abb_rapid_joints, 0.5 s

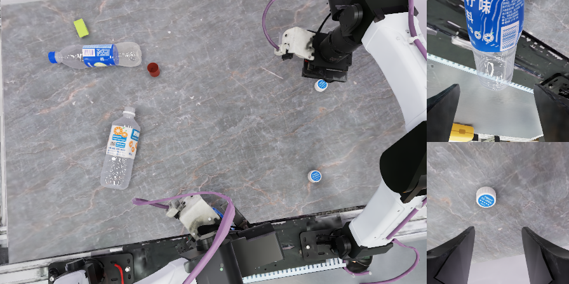R joints 2 122 106 -69 -2 -75, 426 -317 86, 9 4 -100, 97 -22 8, 55. L joints -79 97 77 -67 -2 -115, 35 -24 109, 5 -4 -100, 58 -81 6, 85. Camera 157 11 741, 17 -4 -98, -11 -99 2
T_ROB_R: MoveAbsJ [2.1,121.8,106.0,-69.2,-2.0,-75.0], vmax, fine, tool0;
T_ROB_R: g_MoveTo 55.1;
T_ROB_L: MoveAbsJ [-79.4,96.7,76.8,-67.1,-2.5,-114.8], vmax, fine, tool0;
T_ROB_L: g_MoveTo 84.9;

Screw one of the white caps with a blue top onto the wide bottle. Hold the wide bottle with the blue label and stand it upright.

T_ROB_R: MoveAbsJ [1.6,124.5,105.5,-72.3,0.3,-77.7], vmax, fine, tool0;
T_ROB_R: g_MoveTo 54.4;
T_ROB_L: g_MoveTo 85.4;
